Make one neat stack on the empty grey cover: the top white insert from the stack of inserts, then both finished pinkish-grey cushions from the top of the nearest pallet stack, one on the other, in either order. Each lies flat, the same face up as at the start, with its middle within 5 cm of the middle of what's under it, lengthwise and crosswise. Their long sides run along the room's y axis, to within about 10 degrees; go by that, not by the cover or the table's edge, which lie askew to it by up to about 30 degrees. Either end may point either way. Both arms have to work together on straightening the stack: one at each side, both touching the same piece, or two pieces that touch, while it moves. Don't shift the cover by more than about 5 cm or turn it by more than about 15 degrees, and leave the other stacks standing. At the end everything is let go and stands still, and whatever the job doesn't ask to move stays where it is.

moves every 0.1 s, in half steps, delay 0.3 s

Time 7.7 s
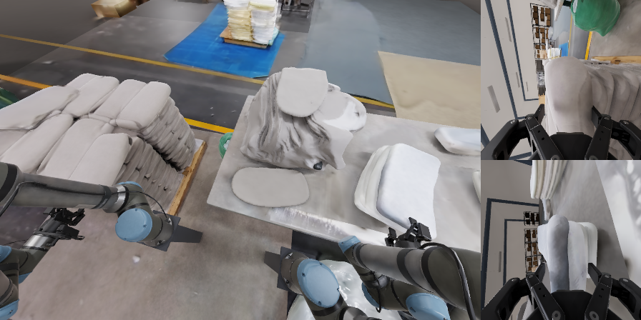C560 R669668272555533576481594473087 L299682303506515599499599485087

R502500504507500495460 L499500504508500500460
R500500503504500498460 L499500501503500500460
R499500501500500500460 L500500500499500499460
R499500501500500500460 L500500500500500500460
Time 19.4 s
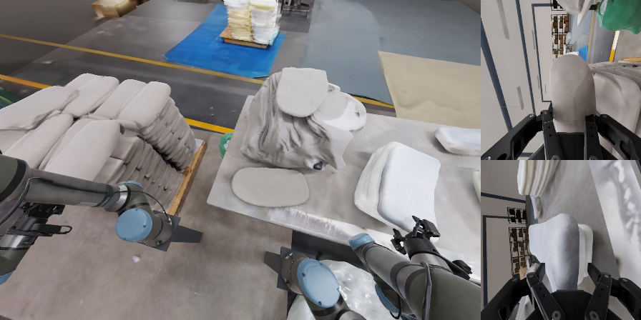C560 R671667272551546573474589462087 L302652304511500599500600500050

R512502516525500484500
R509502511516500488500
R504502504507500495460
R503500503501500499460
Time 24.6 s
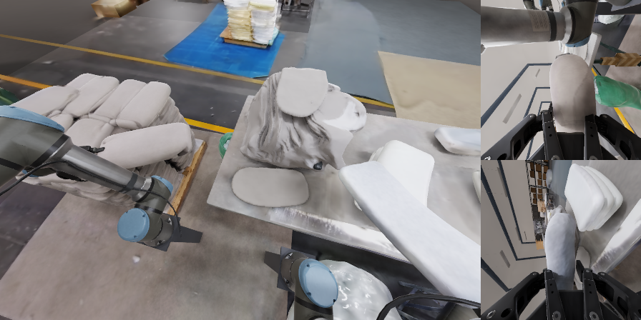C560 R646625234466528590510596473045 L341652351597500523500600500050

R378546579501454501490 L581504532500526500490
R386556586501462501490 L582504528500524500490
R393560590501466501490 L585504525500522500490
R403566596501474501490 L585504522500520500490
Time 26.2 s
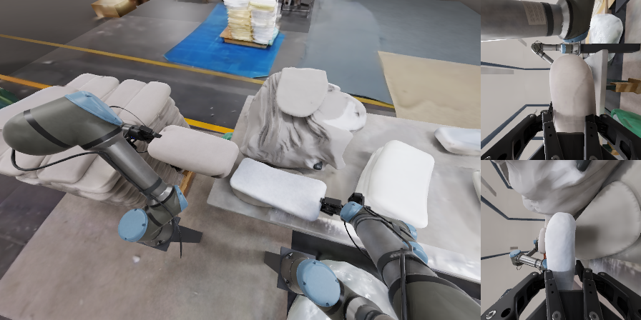C560 R579675297415526546523597488045 L401655370594500467500600500050

R508552497496500496490 L519502506
R505526494 L509500502
R504512496
hold
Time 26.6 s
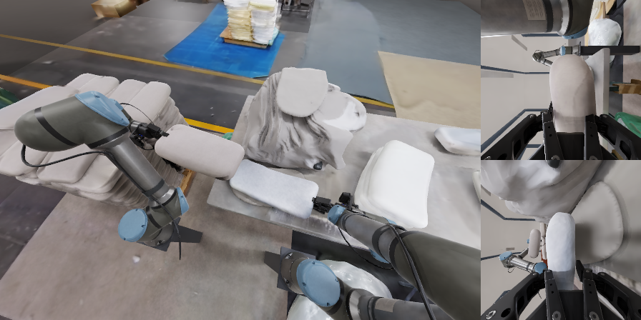C560 R580687300416530545526595486046 L407655372593501462499600500050

hold
hold
R499504499498500496514 L512504495
R497506500498500493511 L524506492500502500490
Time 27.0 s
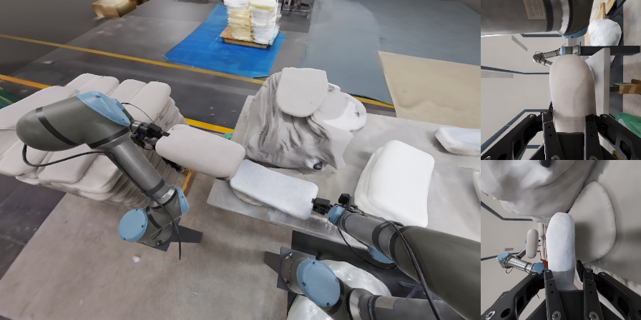C560 R580689299416530545526595485047 L407655372593501462499600500050

R493512502494500486529 L557512478
R492514503491500484525 L582514468500504500490
R492528503486500477530 L612520455501506501490
R495542503484500473521 L625522453501506501490
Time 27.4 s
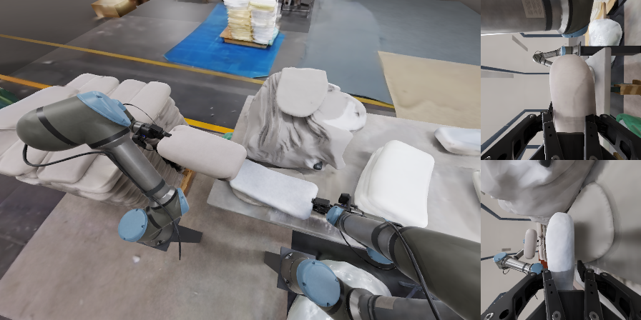C560 R580690299417534545531594484058 L412656370592500462500600500050

R510544495483500471512 L634524448501506501490
R525538484484500473505 L633524450501506501490
R552516469486500474500 L634524448501506501490
R567498461487502475500 L633524450500506503490
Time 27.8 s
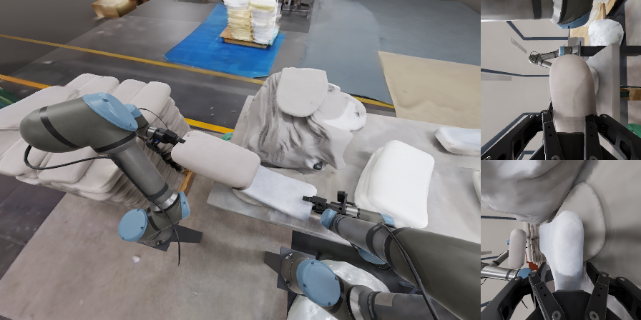C560 R579697300425552540546585475088 L434660362591501459499600500050

R571456453494504486500 L634524448
R561428450498506496500 L633524447501506501490
R559400446503508503500 L634524448
R560394441503510503500 L634526448501506501490
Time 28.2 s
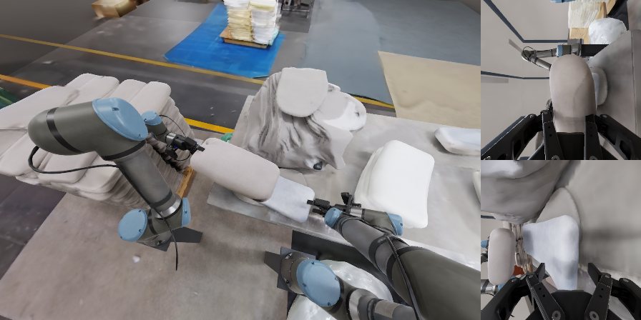C560 R592695292434566536557575468088 L462665351589502455498600500050

R563388441504510504500 L633526450500506503490
R563388441503510505500 L633526447500506503490
R555398447503508505500 L618530455501506501490
R547412453502508504500 L604534462
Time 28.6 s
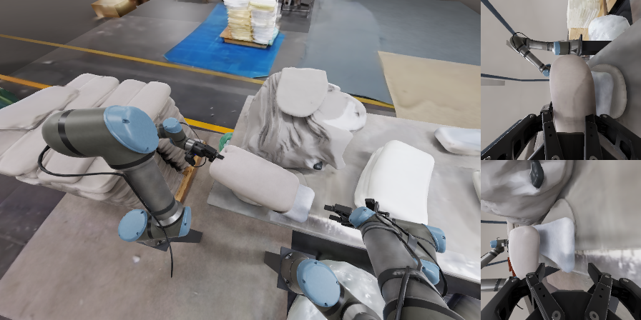C560 R601678282435564541554577466088 L484669343588503452497600501050

R532440470 L573550482502502504490
R523460480 L552562496503500505490
R509484492 L527558503
R504492496 L518544500
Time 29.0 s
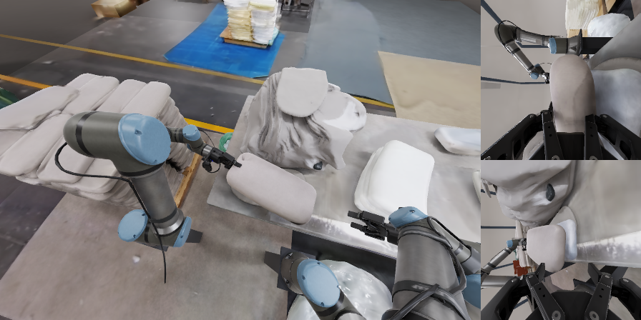C560 R611661273435562545551579464088 L504676335586504450496600502050

L507522501
L504510501
hold
hold
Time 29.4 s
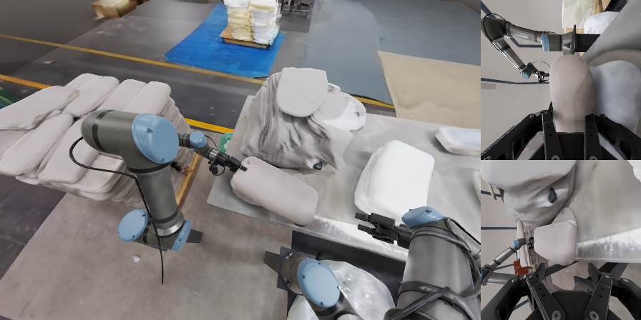C560 R612659272435562545551579465088 L508684336586506450495600503050

hold
hold
L500500500502500504514
L501498499505500507508
L504494496506500514519
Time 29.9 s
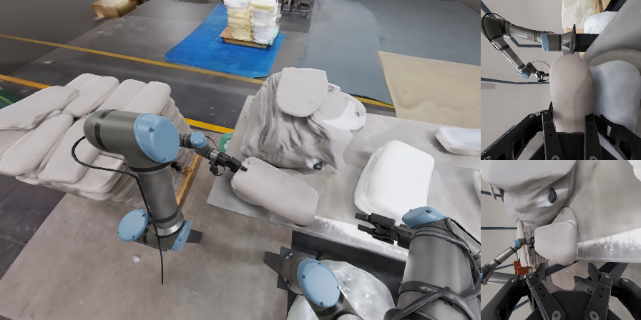C560 R612659272435562545551579465088 L508684336586506450495600503050

L507492495509500516515
L508490494513500522520
L509490492514500523512
L509496492519500533517
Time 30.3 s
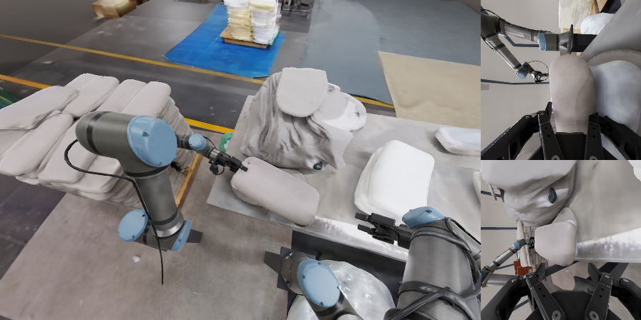C560 R612659272435562545550579465088 L509684336586515450487599507068

L508504494523500540508
L496512502527500545507
L482516508525500544500
L450508525522498541500
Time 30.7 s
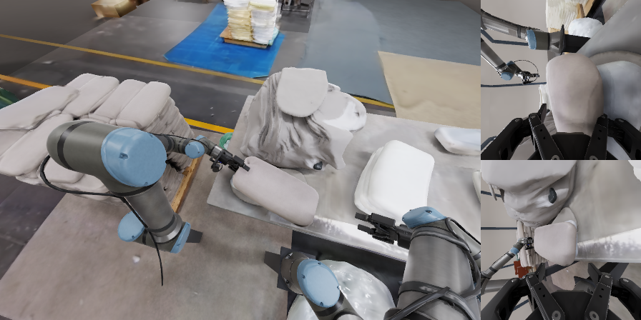C560 R612659272435562545550579465088 L510683335580537453468593519087

L426496535519498536500
L402460544513494522500
L396432541506490511500
L389410540504488504500
